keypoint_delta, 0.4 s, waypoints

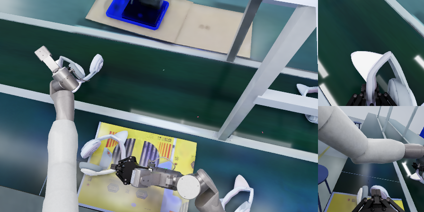R -148 831 163, -94 23 25, 20 -22 95, 0. L -445 1008 630, -34 72 60, 77 -15 62, 14. Camera 1091, 0 91 42, 100 0 0

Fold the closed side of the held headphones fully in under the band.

R500501502500498497499498497 L538501508484513476508507492
